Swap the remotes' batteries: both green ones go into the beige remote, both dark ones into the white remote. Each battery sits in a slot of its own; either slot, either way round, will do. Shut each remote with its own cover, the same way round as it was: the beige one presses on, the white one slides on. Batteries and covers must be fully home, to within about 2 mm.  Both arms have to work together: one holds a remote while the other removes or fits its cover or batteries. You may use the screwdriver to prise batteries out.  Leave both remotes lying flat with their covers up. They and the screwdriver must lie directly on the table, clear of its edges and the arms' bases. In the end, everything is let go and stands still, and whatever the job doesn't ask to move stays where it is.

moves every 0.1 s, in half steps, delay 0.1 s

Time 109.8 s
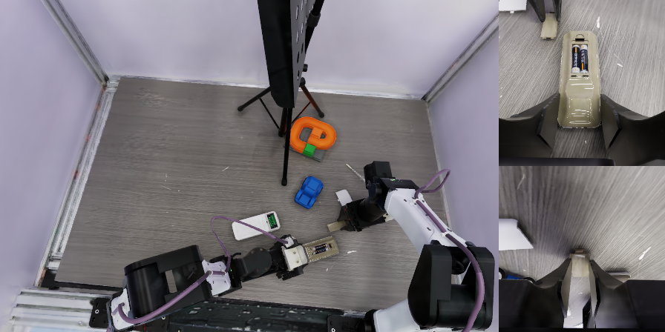C567 R570725300498600498526499403022 L540724279592527527528499404049

R511488516503494496490 L498508502
R510488512503494496490 L498508502
R510486510501496496490 L498508502
R508488512503496496490 L498508502
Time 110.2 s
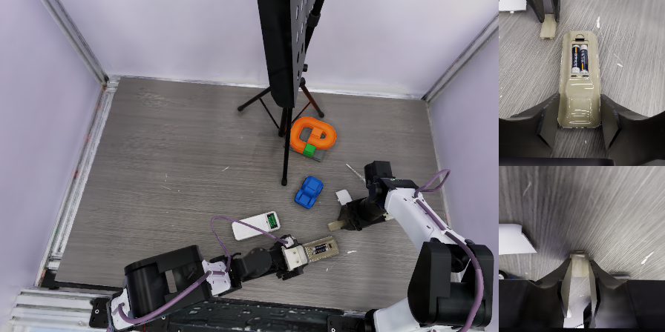C567 R571726301498600499527500404022 L540724279592527527528499404049

R508492510501496496490 L498508502
R506498509 L498508502
R507502507 L498508502
R506498509 L498508502
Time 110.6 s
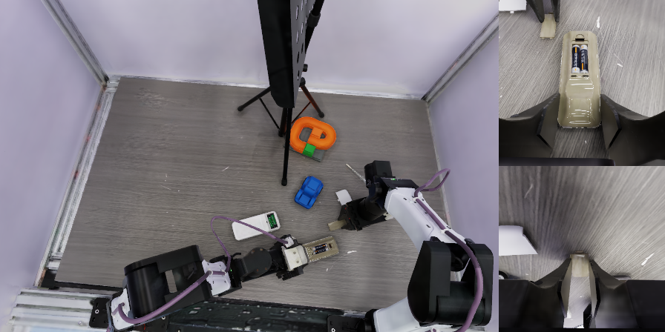C567 R571726301498600499527500404022 L540724279592527527528499404049

R506498509 L498508502
R507498507 L498508502
R507498507 L498508502
R507498507 L498508502
R507498507 L498508502
R507498507 L498508502
R505498505 L498508502
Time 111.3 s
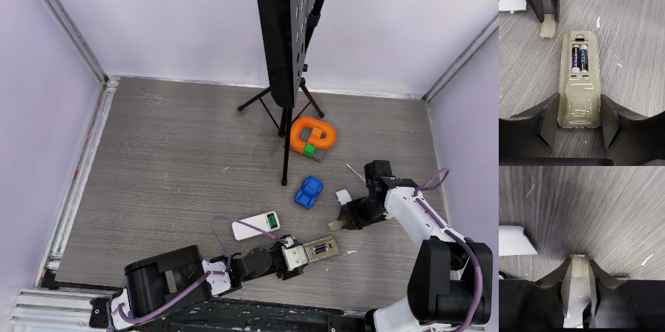C567 R571726301498600499528499404022 L540724279592527527528499404049

R506498503 L498508502
R504498503 L498508502
R504498503 L498508502
R504498503 L498508502
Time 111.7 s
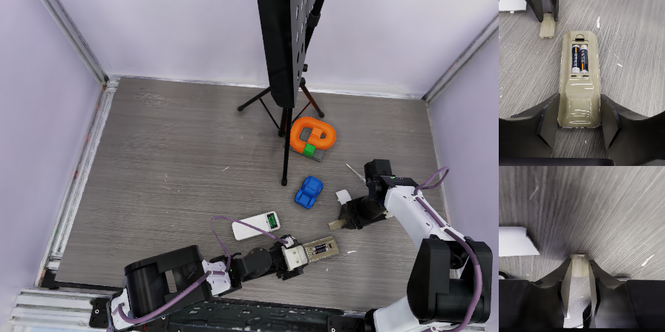C567 R571726302499600499529499404022 L540724279592527527528499404049

L498508502
L498508502
L498508502
L498508502
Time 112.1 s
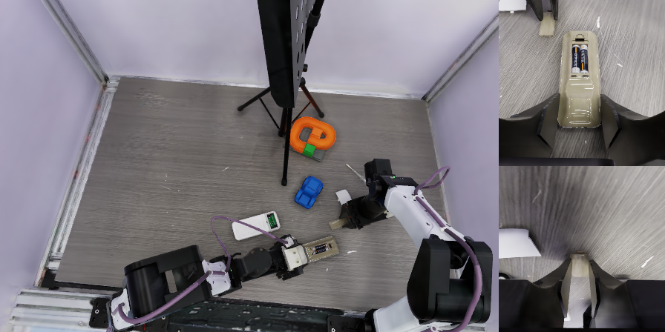C567 R572726302500600499528499404022 L540724279592527527528499404049

R498498500502500500515 L498508502
R500500500500500500515 L498508502
R500500500500500500514 L498508502
L498508502
R498492500 L498508502
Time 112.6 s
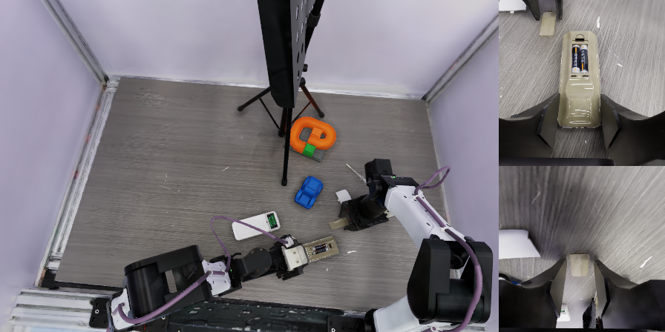C567 R572726302501600499528499404035 L540724279592527527528499404049

R498484500 L498508502
R498464500 L498508502
R498444500 L498508502
R496440497511488498500 L498508502
R495440495521476496500 L498508502
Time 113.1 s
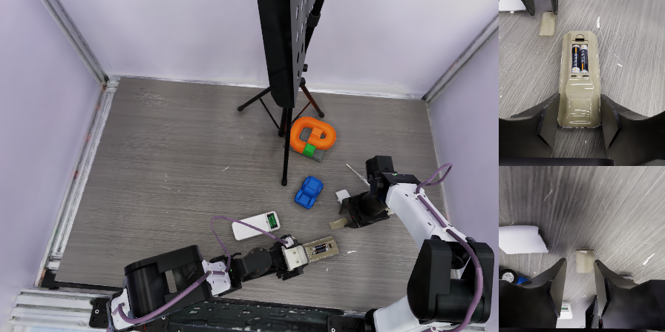C567 R572723304501600501529500404035 L540724279592527527528499404049

R499446496530466493500 L498508502
R502458498532462491500 L498508502
R506474503532460490509 L498508502
R510482512535458488509 L498508502
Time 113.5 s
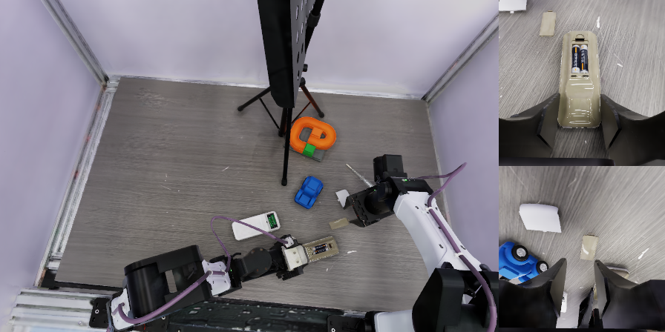C567 R573715305503599515539513409036 L540724279592527527528499404049

R511484518539456489507 L498508502
R512482524541456487500 L498508502
R511480530543454487500 L498508502
R512480535545456488500 L498508502
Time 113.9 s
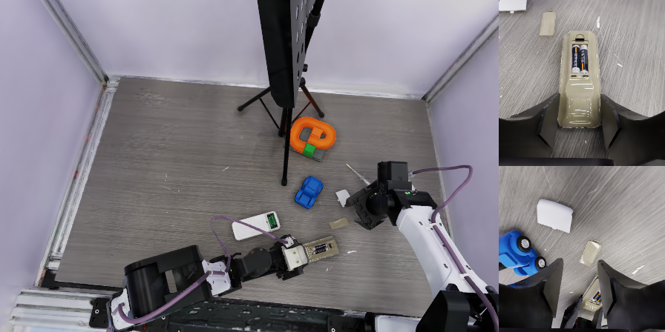C567 R575713307504595531556523421044 L540724279592527527528499404049

R509482538545454490500 L498508502
R506482538546454492500 L498508502
R503480541546452492500 L498508502
R502480543548452490500 L498508502
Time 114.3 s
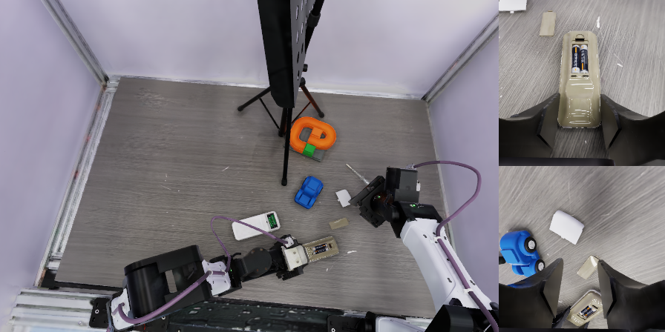C567 R578712311503588547570532436044 L540724279592527527528499404049

R500476545550450491500 L498508502
R500476547552450491500 L498508502
R498474546552448491500 L498508502
R497472548555448489500 L498508502
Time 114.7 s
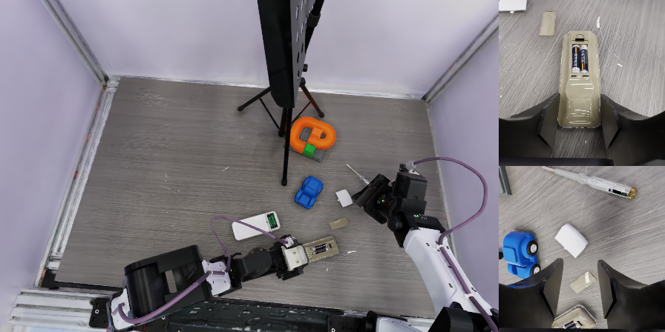C567 R581712315497579562581538456044 L540724279592527527528499404049

R496470548555448489500 L498508502
R494472548555446489500 L498508502
R494476546555446489500 L498508502
R492482543553446489500 L498508502
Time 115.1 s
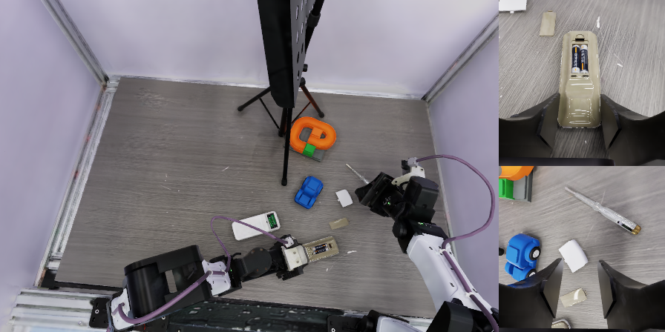C567 R584710321488565575589540479044 L540724279592527527528499404049

R491486539551446489500 L498508502
R489484539553446489500 L498508502
R489480539555444487500 L498508502
R488482534555444487500 L498508502
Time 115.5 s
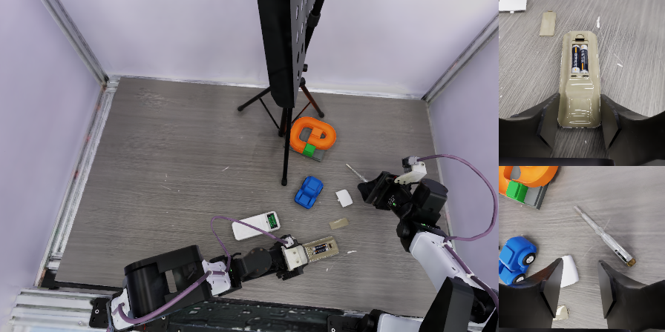C567 R586711327476552582593538503044 L540724279592527527528499404049

R486480532555444487500 L498508502
R485480530555444487500 L498508502
R485478530557444486500 L498508502
R488474532557444486500 L498508502
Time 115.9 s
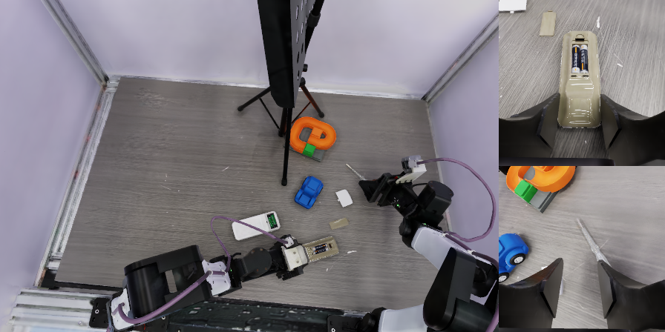C567 R588714331462538584591532527044 L540724279592527527528499404049

R487464528549456486500 L498508502
R489460527549458486500 L498508502
R486462520547460488500 L498508502
R489474518545460490500 L498508502
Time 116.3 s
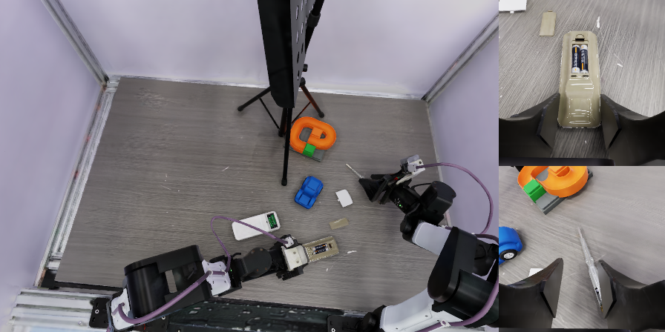C567 R588714334450526583586522545044 L540724279592527527528499404049

R490484512541462489500 L498508502
R486486508541464489500 L498508502
R487484506541462489500 L498508502
R487484504536468490500 L498508502
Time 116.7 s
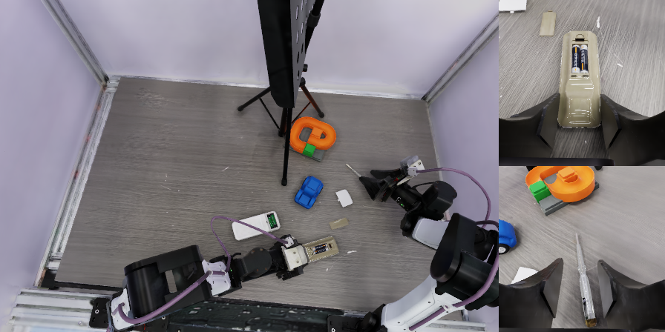C567 R589716337441517579581513557044 L540724279592527527528499404049

R488480500528474493500 L498508502
R487476496521480494500 L498508502
R485476495517484495500 L498508502
R489480496513486496500 L498508502
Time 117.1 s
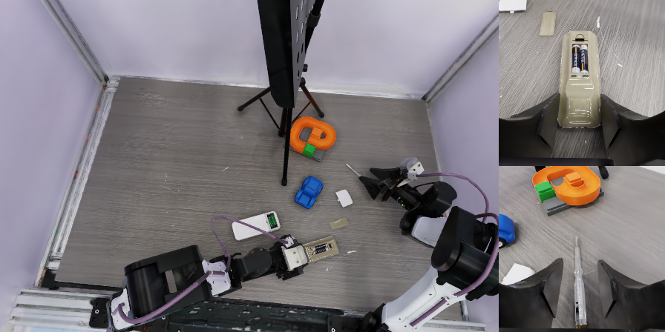C567 R589716338436512576577506564044 L540724279592527527528499404049

R489482496511488496500 L498508502
R491486496509490497500 L498508502
R492490497506492499500 L498508502
R496494499 L498508502
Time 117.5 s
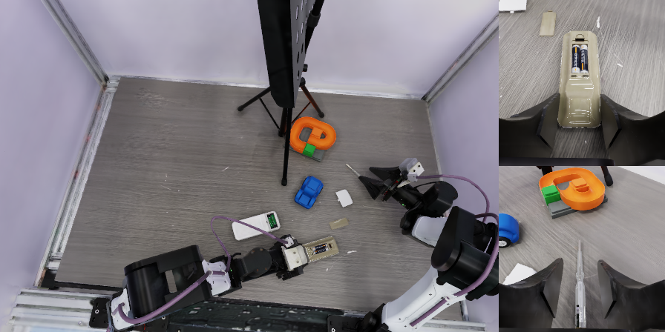C567 R588714337433509574574502567044 L540724279592527527528499404049

L498508502
L498508502
R500504500 L498508502
R500506498 L498508502
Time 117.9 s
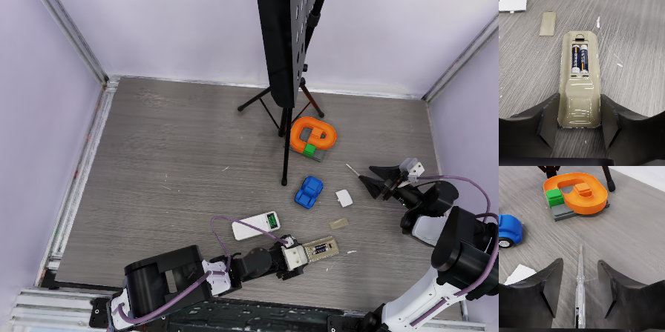C567 R587713337431508572572500569044 L540724279592527527528499404049

R500504498 L498508502
R500504500 L498508502
R500506498 L498508502
R500504498 L498508502
R500504500 L498508502
R500504500 L498508502
R500514498498502500490 L498508502
R500526498498502500490 L498508502
R500534498498502500492 L498508502
R500538500 L498508502
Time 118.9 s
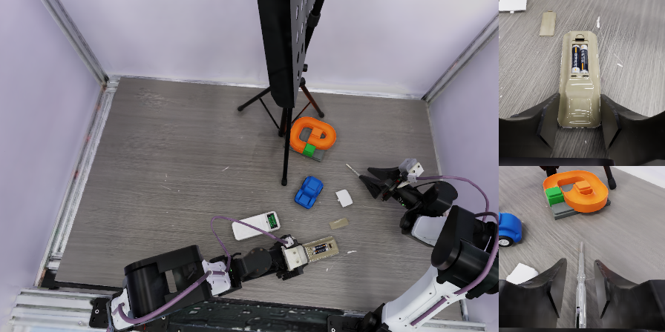C567 R587715337431508572572502569035 L540724279592527527528499404049

R502532500 L498508502
R502524502 L498508502
R502516502 L498508502
R502508502 L498508502
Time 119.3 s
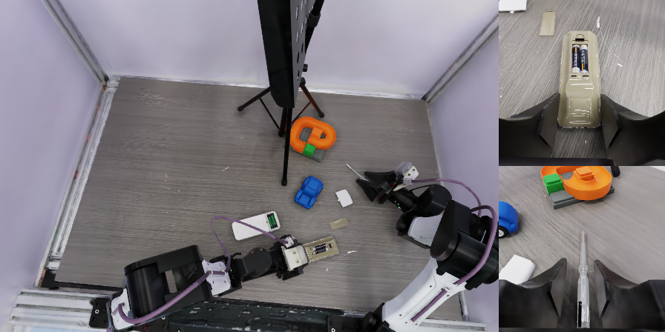C567 R587720337431509572572504569035 L540724279592527527528499404049

R504502503 L498508502
R502502502 L498508502
R502506502 L498508502
R502510502 L498508502
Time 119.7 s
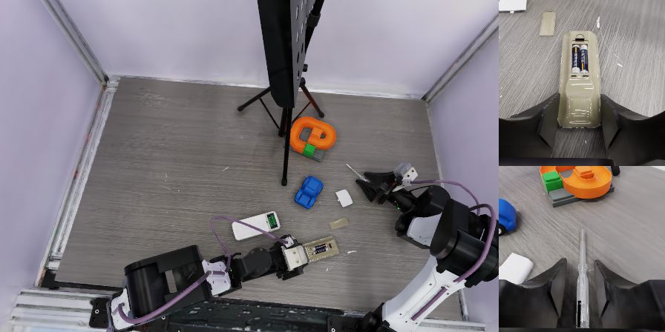C567 R587721337431509572573503569035 L540724279592527527528499404049

R502512500 L498508502
R502512502 L498508502
R502512500 L498508502
R502512500 L498508502
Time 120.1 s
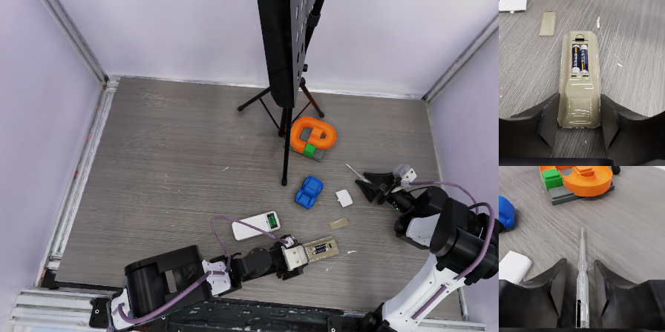C567 R587722337431508572572501569035 L540724279592527527528499404049

R500512500 L498508502
R500512500 L498508502
R500512500 L498508502
R500512500 L498508502
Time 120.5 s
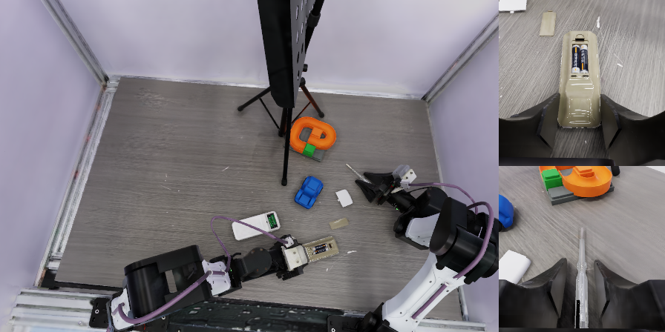C567 R587722337431507572572500569035 L540724279592527527528499404049

R500512500 L498508502
R500512498 L498508502
R500510498 L498508502
R500510498 L498508502
R498510498 L498508502
R500510498 L498508502
R500510498 L498508502
R500510498 L498508502
R500510498 L498508502
R500510498 L498508502
R500506498 L498508502
R500504498500500500500 L498508502
R500504498500500500465 L498508502
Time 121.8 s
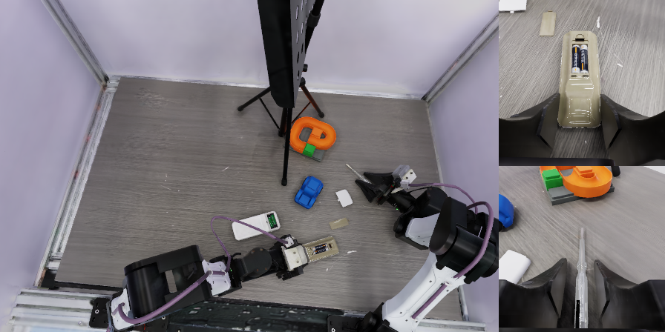C567 R587722337431507572572499569035 L540724279592527527528499404049

R500504498500500500466 L498508502
R502504500500502500477 L498508502
R504504503500504500491 L498508502
R504504503500504500491 L498508502
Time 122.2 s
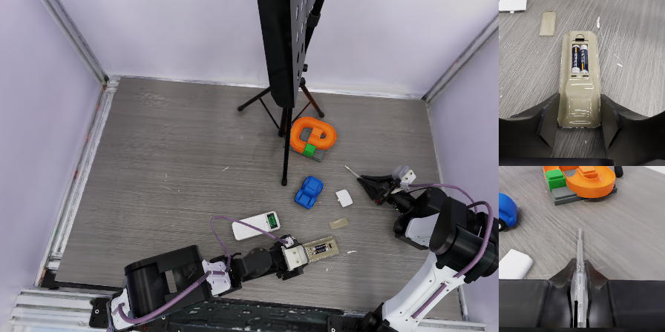C567 R587722337430507571571499570010 L540724279592527527528499404049

R504504503498504502491 L498508502
R504504501 L498508502
R504504501 L498508502
R504504501 L498508502
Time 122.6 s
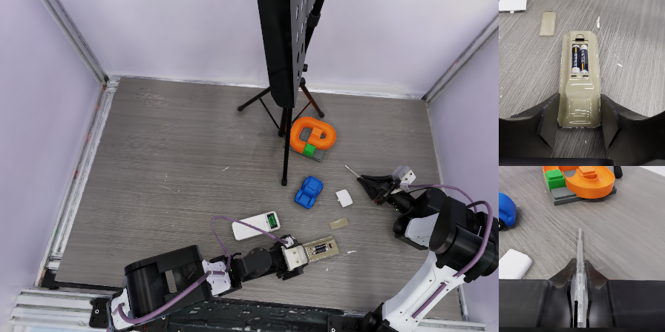C567 R587722337430506571571498570010 L540724279592527527528499404049

R504504501 L498508502
R504504501 L498508502
R504504501 L498508502
R502504500 L498508502
R502504500 L498508502
R502504500 L498508502
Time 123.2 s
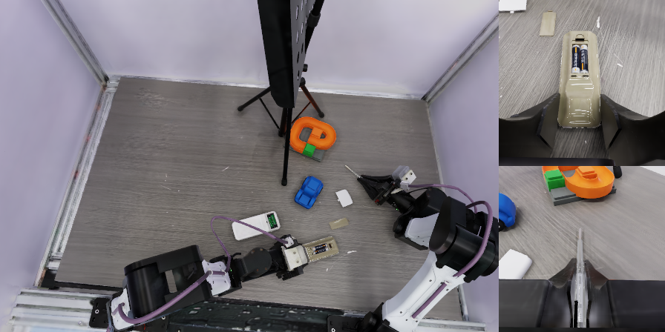C567 R587722337430506571571499570010 L540724279592527527528499404049

R502504500 L498508502
R502504500 L498508502
R502504500 L498508502
R502504500 L498508502
R502498500 L498508502
R500492500500500500491 L498508502
R500474498 L498508502
R500456500 L498508502
R497434493500502502491 L498508502
R493414484 L498508502
R483408479497508506491 L498508502
R478406478493514507491 L498508502
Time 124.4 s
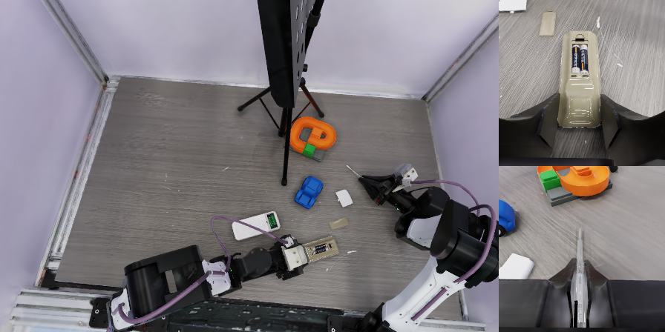C567 R587721336434510574575506566010 L540724279592527527528499404049

R478414478486522510491 L498508502
R478426478481528513491 L498508502
R474432477479530517491 L498508502
R474436475477530516491 L498508502
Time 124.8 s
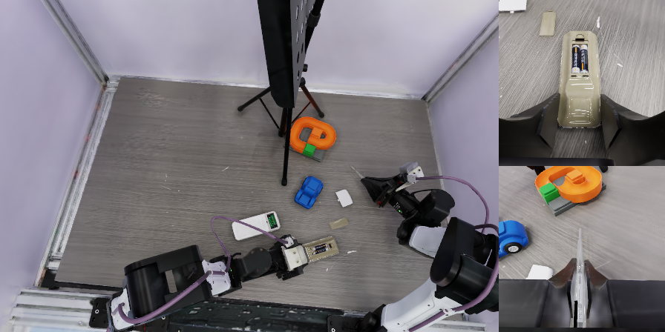C567 R586714332445516582583518553010 L540724279592527527528499404049

R476440473476532518491 L498508502
R478440474479532517491 L498508502
R477444471478534519491 L498508502
R477450471476534520491 L498508502
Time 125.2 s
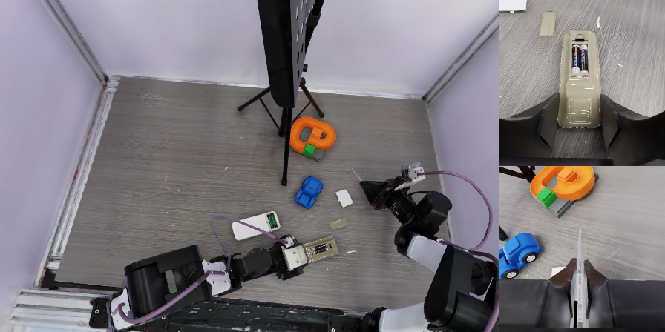C567 R584710328459527587589532532010 L540724279592527527528499404049

R475452471476534520491 L498508502
R477452469476534520491 L498508502
R475456467476534520491 L498508502
R476460465476536522491 L498508502
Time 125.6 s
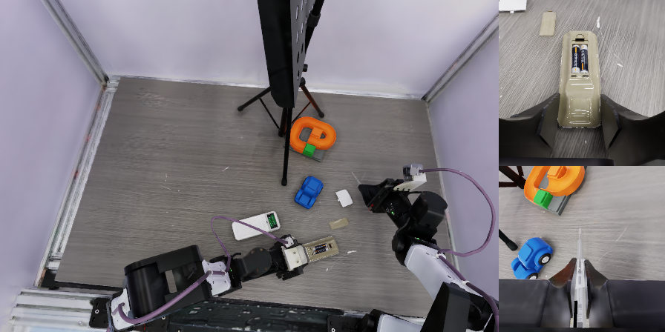C567 R582707324473540588590543509010 L540724279592527527528499404049

R475460467476536522491 L498508502
R475458469478536522491 L498508502
R476452473480538521491 L498508502
R479442482484538522491 L498508502
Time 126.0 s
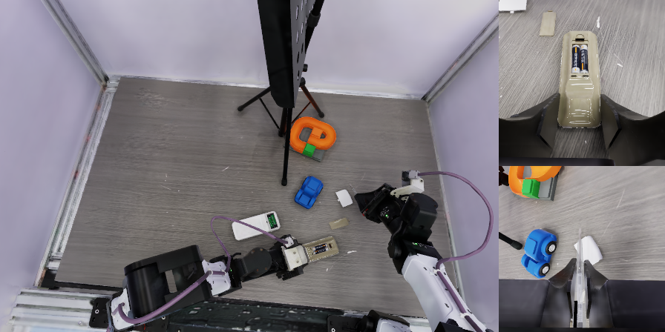C567 R578708316485556582585550482010 L540724279592527527528499404049

R480436486486538520491 L498508502
R480436486486540522491 L498508502
R478440486486540522491 L498508502
R477440484486540522491 L498508502
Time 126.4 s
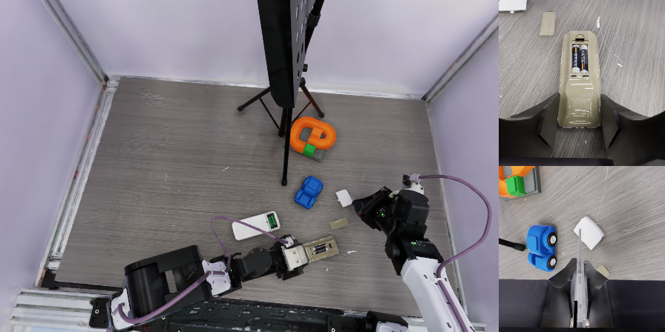C567 R576707311496569573576550457010 L540724279592527527528499404049

R477442484486540524491 L498508502
R475442481486542524491 L498508502
R475444481486542524491 L498508502
R473450481486542524491 L498508502
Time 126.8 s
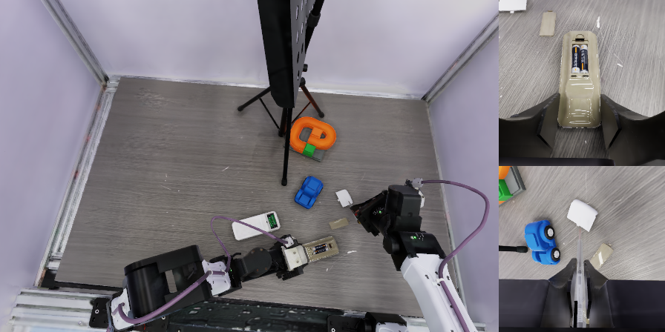C567 R573705306504580560561546436010 L540724279592527527528499404049

R471454479484542523491 L498508502
R471460479483542525491 L498508502
R469466478481542525491 L498508502
R469468478481542525491 L498508502
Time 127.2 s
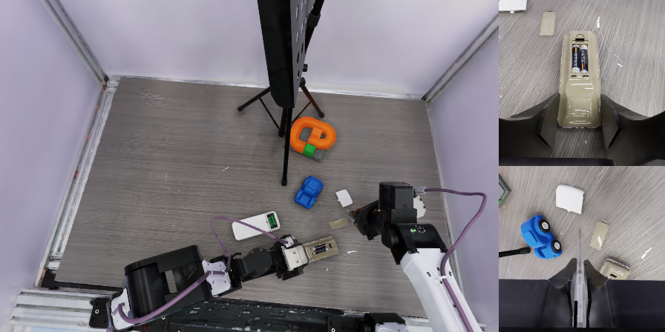C567 R571703301508588546544538419010 L540724279592527527528499404049

R469468478479542525491 L498508502
R468468476479542527491 L498508502
R468470476479544527491 L498508502
R464472473479544527491 L498508502
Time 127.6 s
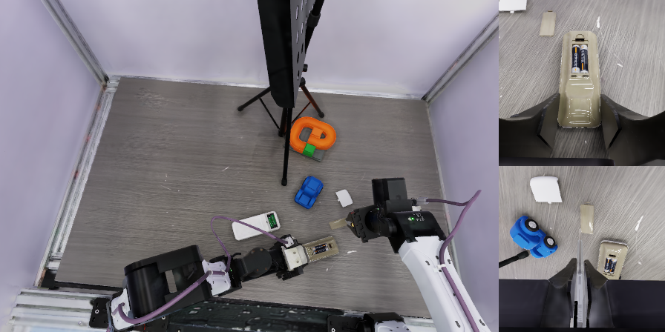C567 R569702296509595529523526406010 L540724279592527527528499404049

R460474473479542529491 L498508502
R456476474478542531491 L498508502
R456476474478544531491 L498508502
R456478474478544533491 L498508502
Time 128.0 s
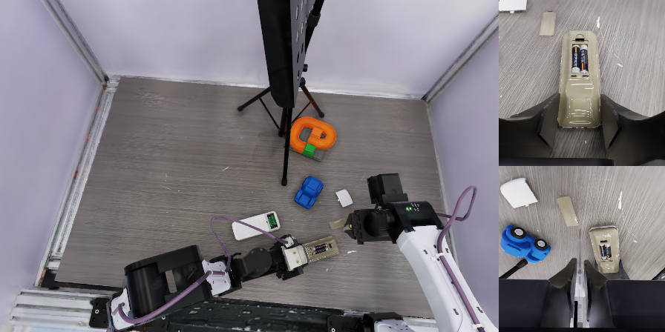C567 R567703291507599512502512401010 L540724279592527527528499404049

R454482474485536528491 L498508502
R451484477493526525491 L498508502
R455486480500518522491 L498508502
R456488482503512519491 L498508502
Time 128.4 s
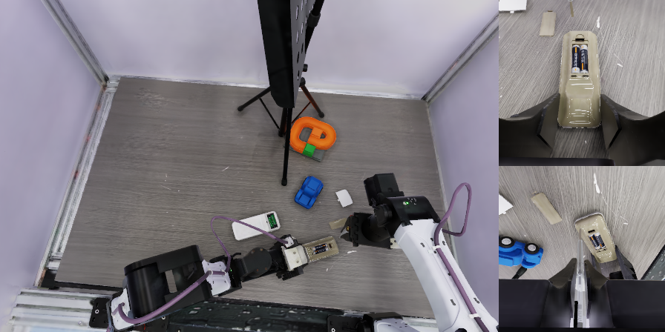C567 R564703287502600500485500401010 L540724279592527527528499404049

R464488483503508517491 L498508502
R466490486505506515491 L498508502
R468490488507504516491 L498508502
R470496488510502514491 L498508502
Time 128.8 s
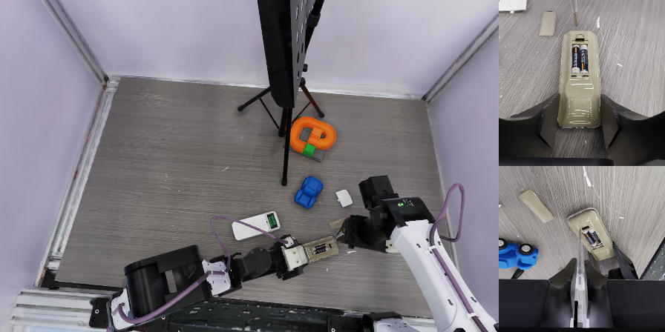C567 R561704285500600497482497402010 L540724279592527527528499404049

R469496490512502514491 L498508502
R470492497512502514491 L498508502
R471488505514502515491 L498508502
R472484509514502515491 L498508502
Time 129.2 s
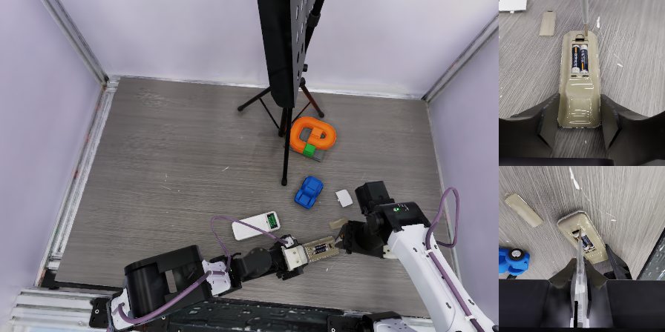C567 R561706282500600495481495402010 L540724279592527527528499404049

R474484510514502515491 L498508502
R474484508514500515491 L498508502
R474484508514500515491 L498508502
R474484508514500515491 L498508502
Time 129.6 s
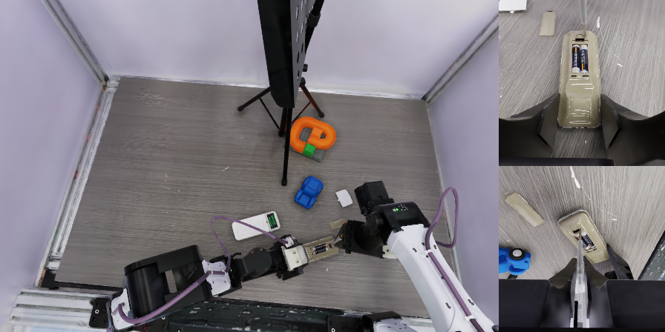C567 R560707282500600496481496402010 L540724279592527527528499404049

R479484506512500514491 L498508500
R484488507508500510491 L498508502
R491494505503500505491 L498508502
L498508502
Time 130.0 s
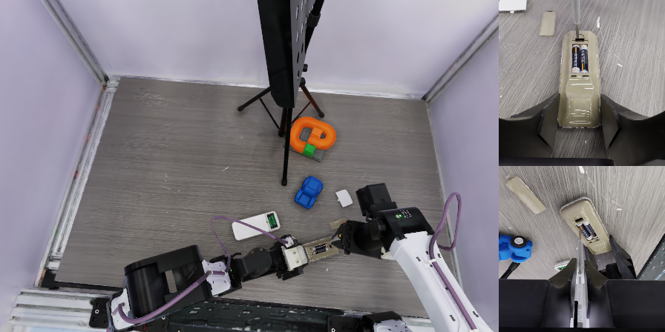C567 R558704283495600501481500402010 L540724279592527527528499404049

L498508502
L498508502
L498508502
L498508502
L498508502
R504504501500502500491 L498508502
R506506501 L498508502
R506510501500504500491 L498508502
R506512501 L498508502
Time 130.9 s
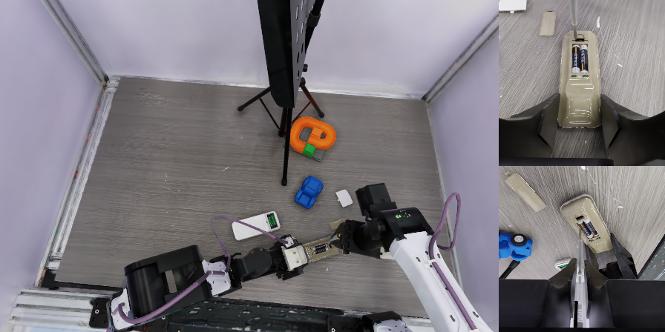C567 R557704283494600502481501402010 L540724279592527527528499404049

R506512501 L498508500
R506512503500504500491 L498508502
R506510503 L498508502
R506508501 L498508502
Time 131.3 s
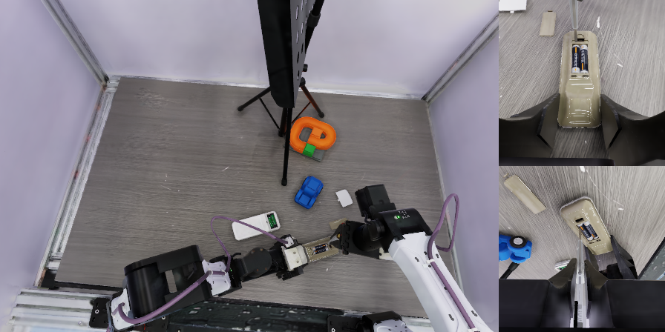C567 R557706283494600502481501402010 L540724279592527527528499404049

R506504501 L498508500
R506504501 L498508502
R506504501 L498508502
R506504501 L498508502
R504504501 L498508502
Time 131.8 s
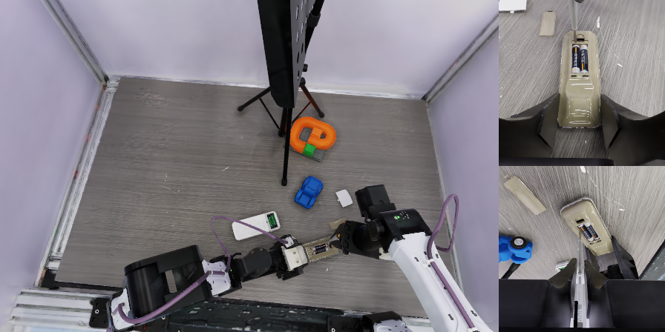C567 R557706284494600502480501402010 L540724279592527527528499404049

R502504498 L498508502
L498508502
L498508502
L498508502
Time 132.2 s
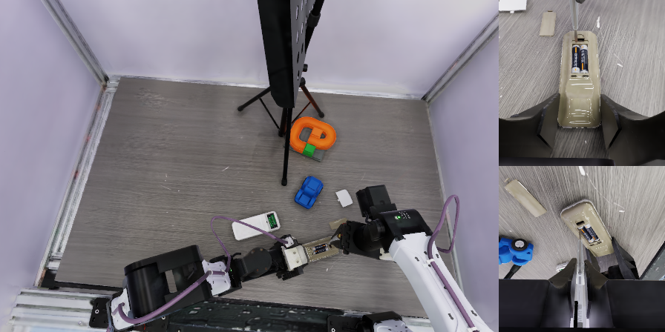C567 R558706283494600502479501402010 L540724279592527527528499404049

L498508502
L498508502
L498508502
L498508502
R500502500 L498508502
R500504500 L498508502
R500506500 L498508500
R500506500 L498508502
R500506502 L498508502
R500506502 L498508502
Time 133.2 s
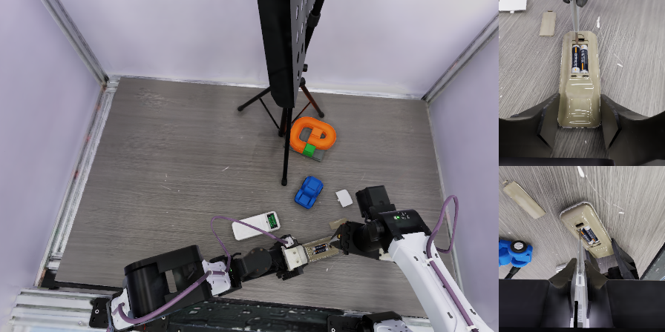C567 R558707283494600502479500402010 L540724279592527527528499404049

R500508502 L498508502
R500508500 L498508502
R500504500 L498508502
R500502500 L498508502
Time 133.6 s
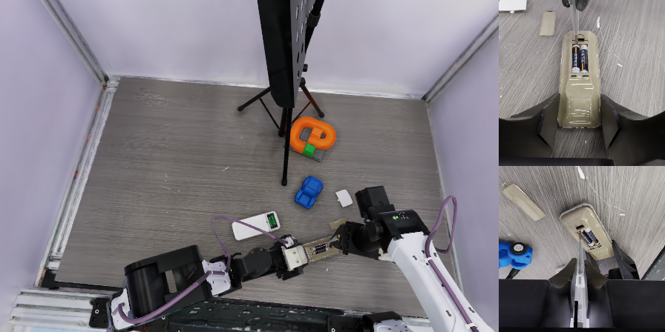C567 R558708283494600502479500402010 L540724279592527527528499404049

L498508502
L498508502
L498508500
L498508502
L498508502
L498508502
L498508502
L498508502
L498508502
L498508502
L498508502
L498508500
L498508502
R500502502 L498508502
R500506502 L498508502
R500508502 L498508502
R498510500 L498508502
